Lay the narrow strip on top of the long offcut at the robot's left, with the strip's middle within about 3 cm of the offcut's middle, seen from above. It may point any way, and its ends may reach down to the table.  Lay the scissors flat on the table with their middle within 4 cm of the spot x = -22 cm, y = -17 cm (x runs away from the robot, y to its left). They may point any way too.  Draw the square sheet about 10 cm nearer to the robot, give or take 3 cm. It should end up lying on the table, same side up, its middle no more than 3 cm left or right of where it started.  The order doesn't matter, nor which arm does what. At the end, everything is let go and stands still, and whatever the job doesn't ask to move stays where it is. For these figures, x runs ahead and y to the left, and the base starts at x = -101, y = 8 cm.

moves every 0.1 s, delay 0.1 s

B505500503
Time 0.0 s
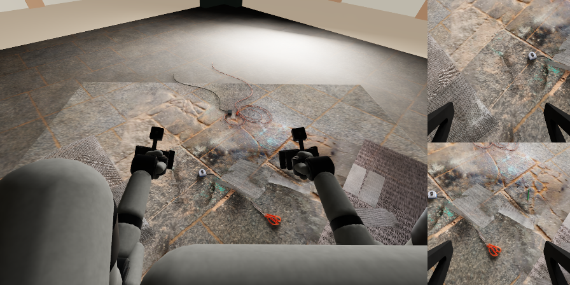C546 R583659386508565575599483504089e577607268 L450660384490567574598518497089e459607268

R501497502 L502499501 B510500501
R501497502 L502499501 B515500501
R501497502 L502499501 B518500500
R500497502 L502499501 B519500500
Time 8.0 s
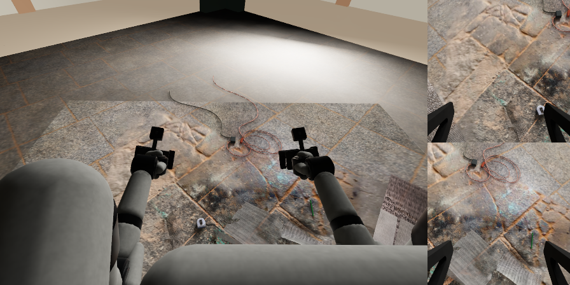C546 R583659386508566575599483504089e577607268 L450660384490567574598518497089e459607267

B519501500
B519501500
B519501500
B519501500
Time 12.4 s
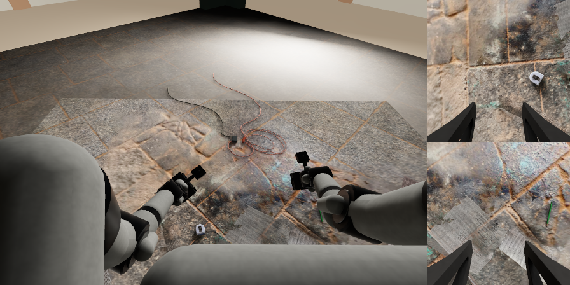C546 R596692377505587549599490508051e570591293 L480699372518584552561532428046e464598283

R508517500498500500500 L508522498498506502500
R507515500497500500500 L504520496498505502500
R509521497497501499500 L510525495498507503500
R507515501498501500500 L508517498498505501500
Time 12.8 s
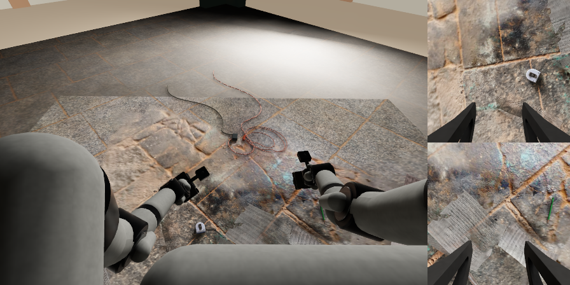C546 R598691377505588547599490508051e571590294 L483698372519585549555532423046e463598283

R506514500 L504517497498504502500
R509518498498500500500 L508523497498507503500
R508515499497500499500 L506518498498506502500
R509521497497500499500 L511524496497507502500
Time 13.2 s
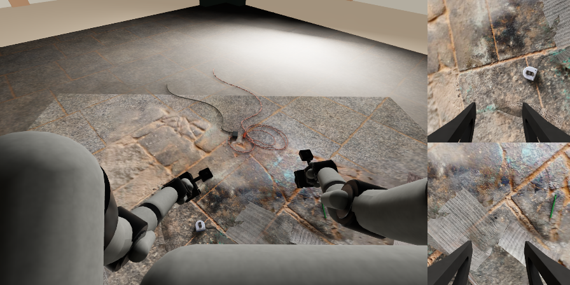C546 R599690376505590544599491508051e571589295 L485698370520587545548531418046e463597284

R506515501498500500500 L507517498498505501500
R505513500498500500500 L504515499499504502500
R507518497497500499500 L508523497498507503500
R506515500 L506518498498505502500
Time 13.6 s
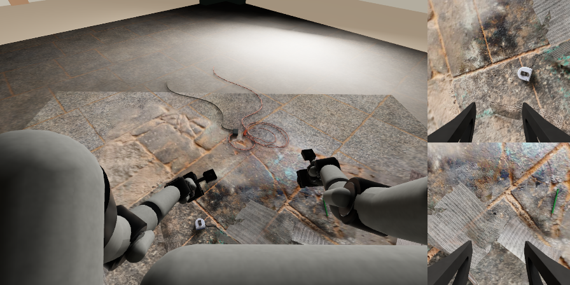C546 R601689376504591541599492508051e572588295 L487698369521589541541531414046e462597284

R508522497497500500500 L512523496498507502500
R506516500497500500500 L508517498498505502500
R507513501 L504516498498504502500
R507517500498500499500 L506523498498506503500
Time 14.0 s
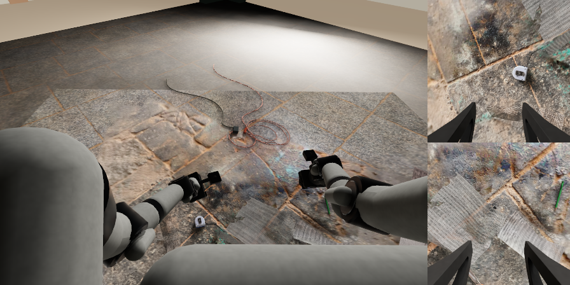C546 R602688374504593537599493508051e573587296 L492697367522590537534529411046e462596285

R506515500497500500500 L505517499499505502500
R508522496497500500500 L511523496498508502500
R507515501498500499500 L508518497498505501500
R506513501 L503517498498504502500
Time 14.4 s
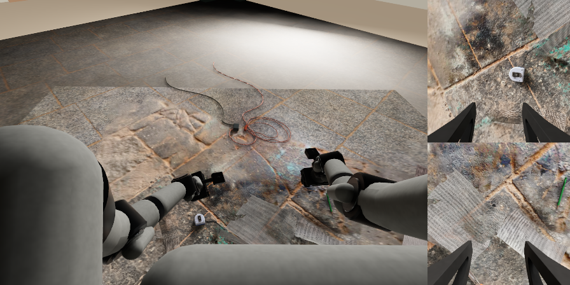C546 R604687374504594534599493508051e574586296 L494697366522592534526528408046e462594286

R506518499498499500500 L508523497498507503500
R507515500497500500500 L506517499498505502500
R509522496497500499500 L511523497497507502500
R507515501498500499500 L507518499498505502500
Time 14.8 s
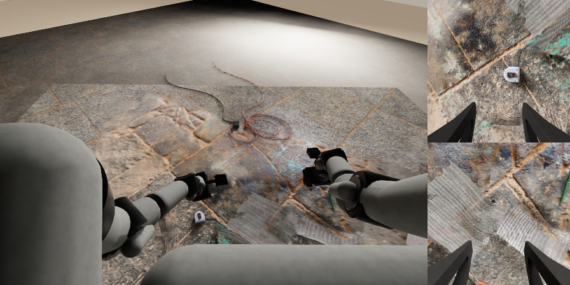C546 R606685373503595531599494508051e574584297 L498696365522593529518526405046e462593287

R506513501498500500500 L503515499499504502500
R507518499498500500500 L509521498498507503500
R507515500498500499500 L505518499498505502500
R508522496497500499500 L510524497498507503500
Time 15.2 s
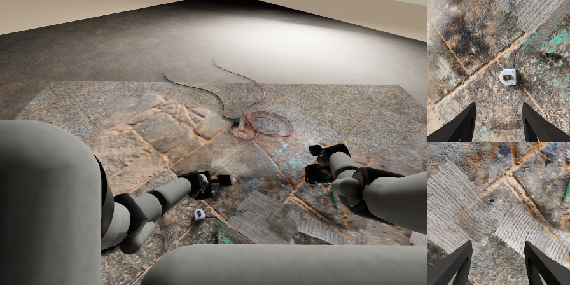C546 R607683373503596529600495508051e575583298 L500695364521594526510524403046e462592288

R506517499497500500500 L508517498499506502500
R506514500497500500500 L506514499499504501500
R507518499498500499500 L508522498498506502500
R507514501498500499500 L503520498498505503500
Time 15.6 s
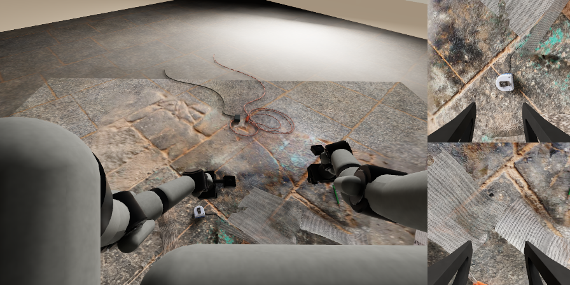C546 R608681373502597526600495509051e576582298 L503693363520595522503522403046e462591289

R508522496497500500500 L510525496498508503500
R507517498497500500500 L509517499499505502500
R506514499497500499500 L505513501499504502500
R507517500 L508521498498507502500
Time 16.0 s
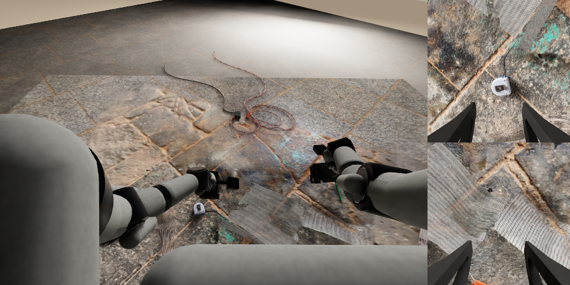C546 R610679370502598521600496508051e577581299 L506691362519596519494520402046e463590290

R506514502498500500500 L505518499498505502500
R508522496497500500500e500527501 L510525496497507503500
R507517499497500499500 L508518499498505502500
R504514501 L504515499499504502500
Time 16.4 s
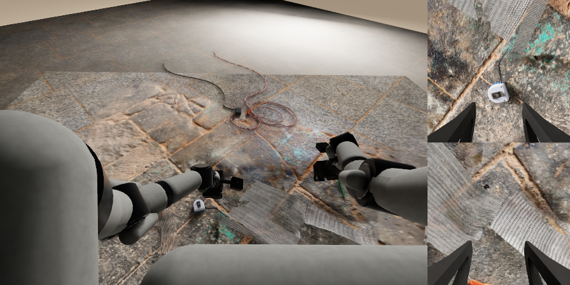C546 R614676369503598517600496508051e577579300 L509690360517598514486516402046e464588292

R502520499498500500500 L507522498499507502500
R503515501497500500500 L505518498498505502500
R505522498497500500500 L510524496497507503500
R505516503498500500500 L508517499499505502500
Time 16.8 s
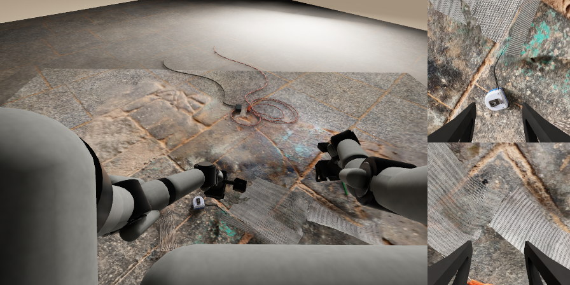C546 R613675369501599514600498509051e577578300 L512688359516598510478513403046e464586293

R506514500497500500500 L504515499499504502500
R508518499 L507524497498506503500
R507515500498500499500 L504520499498505502500
R508523495497500500500 L511524496498508502500
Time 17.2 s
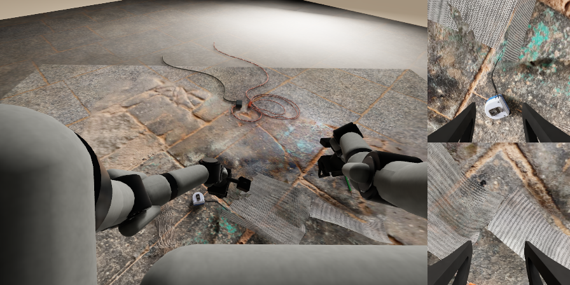C546 R614671369501599512600498509051e578576301 L514686358513599507471510405046e464585294

R507517499497500500500 L508516499499506502500
R507514499497500499500 L505515499499504502500
R508518501497500499500 L507522498498506503500
R508522499 L509529496497508504500
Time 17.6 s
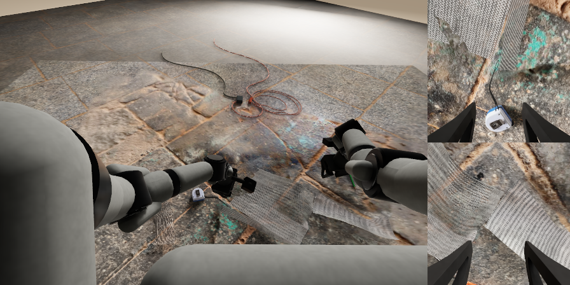C546 R616667368500600508599499510051e579575302 L517682357511599504464508407046e465583295

R506520498497501500500 L509521497498506502500
R506521496495501501500 L509518498499505501500
R506514499497501500500 L503512501500503501500
R507512501 L502516499499504502500
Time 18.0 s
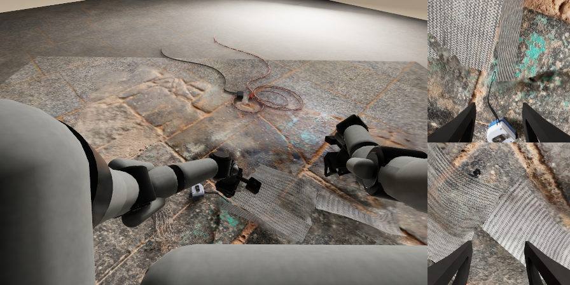C546 R617664367499600504600501509051e579573302 L521679356509600502456505410046e466581297

R506512501498500499500 L504517497498504502500
R506513498 L504516498498504502500
R506513498 L505514499499504502500
R505510498498501499500 L506510499499504501500
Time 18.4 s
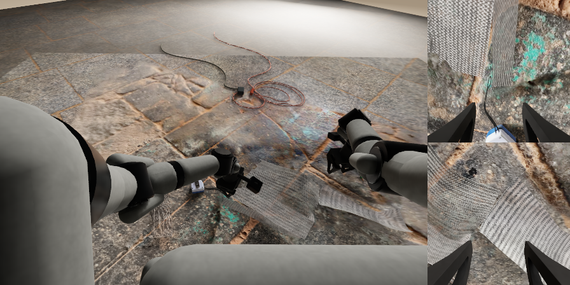C546 R618661367500600502600500509051e580571303 L522677355507600499453502412046e466580298

R504508498 L504508499499504502500e499514502
R504509500 L502509500499503501500
R505507501499500500500 L502511499499502501500
R504507499 L502508499500502501500
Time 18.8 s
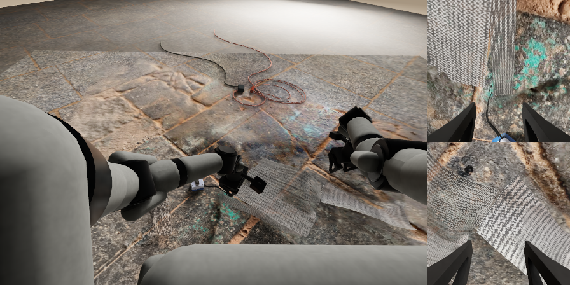C546 R619659367499600500600501509051e580570303 L523675354506600497449500414046e467579298

R505506499 L502506500
R503503500 L500502501
R502501500
R501502498
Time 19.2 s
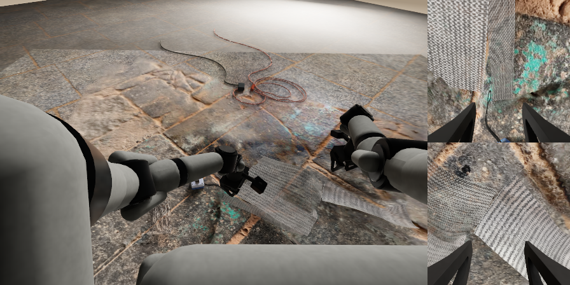C546 R620657367500600500600500509051e580570303 L524675354506600497448500414046e467579298

R500503498
R500503499
R501503499
R501502499
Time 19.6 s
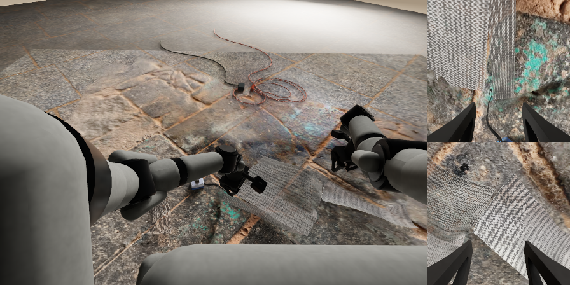C546 R621658366500600500600500509051e580570303 L524674354505600497448500415046e467579298

hold
hold
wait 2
R499501501
hold
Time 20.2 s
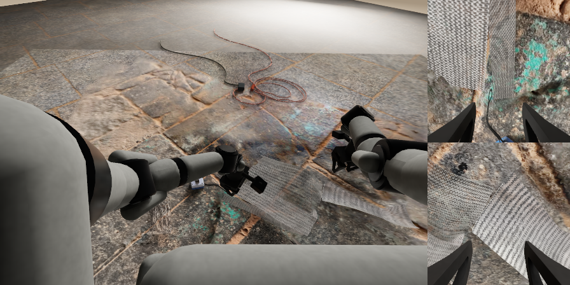C546 R621658366500600499600500509051e580571303 L524674354505600497448500415046e467579298

hold
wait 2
L499510499
L498519498500498500500
L498523497
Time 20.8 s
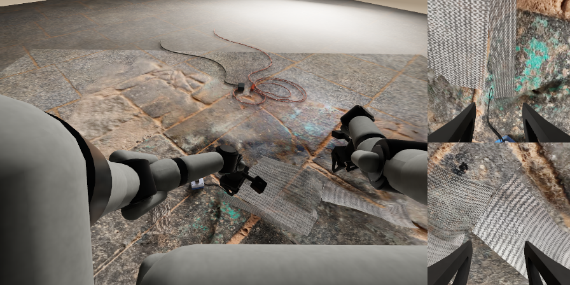C546 R621658366500600499600500509051e580571303 L523676355504600498448500414046e468579298

L499522494499498499500
L501517496
L503510499
L502509498
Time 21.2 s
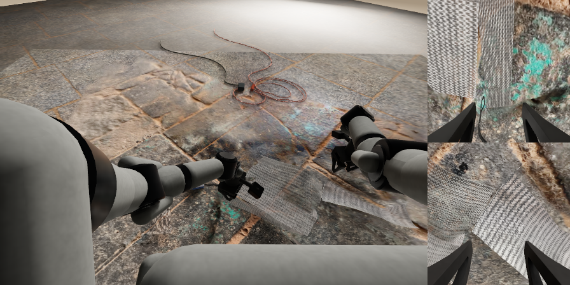C546 R621658366500600499600500509051e580571303 L522682353503600497450499414046e471581298

L501511498500498498500
L499512498
L500512497
L502511497
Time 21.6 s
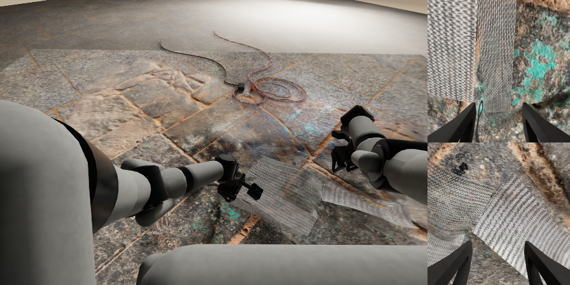C546 R621658366500600499600500509051e580571303 L521685353504600497451499413046e472582297

L502511498
L502508498
L502505498
L502504498
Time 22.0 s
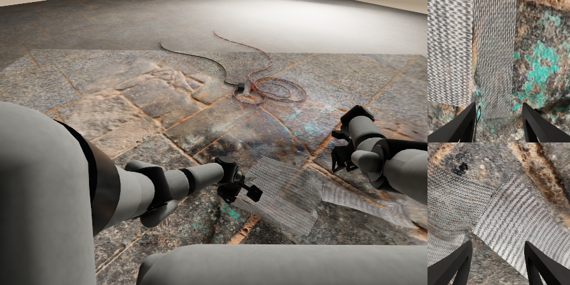C546 R621658366500600499600500509051e580571303 L521686353504600497451499413046e473583297

L502504498
L501504499
L501503499
L500502499
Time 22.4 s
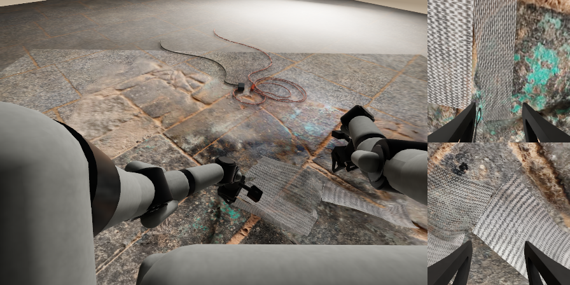C546 R621658366500600499600500509051e580571303 L522687353505600497451500413046e474583297

L500502499
L500502499
L501502499
hold
R500502500
hold
L500504500
L499507500
L499507500
L500507499
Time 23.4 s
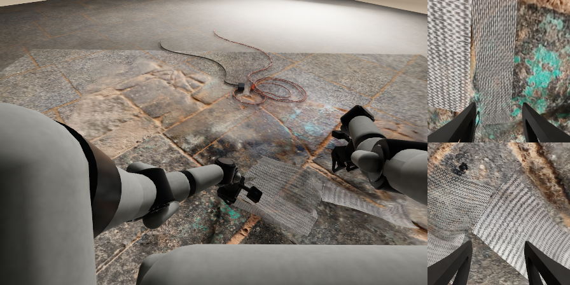C546 R621658366500600499600500509051e580571303 L521689352505600497452500413046e475584297

L501508500
L501507500
L501504499
hold
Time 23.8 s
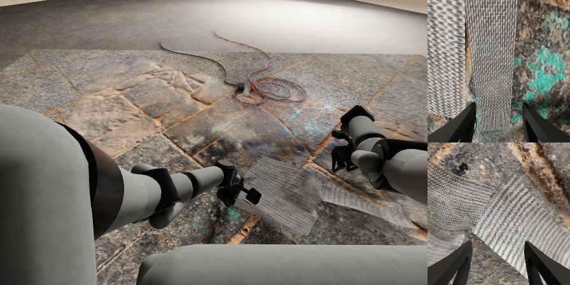C546 R621658366500600500600500509051e580571303 L522690352505600497452500413046e476584297

hold
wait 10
L500501500500499500495
L500501500500499500495
L499502500500500500492
